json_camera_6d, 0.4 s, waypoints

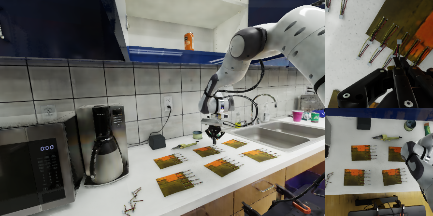R 362 237 906, 4 99 13, -79 -5 61, 5. Camera 424, -5 -99 -13
{"arm": {"position": [0.362, 0.237, 0.906], "rotation": [-0.612, 0.132, -0.779, -0.789, -0.047, 0.612], "gripper": 0.005}}

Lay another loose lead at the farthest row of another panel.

{"arm": {"position": [0.420, 0.233, 0.962], "rotation": [-0.781, 0.122, -0.612, -0.622, -0.069, 0.780], "gripper": 0.000}}
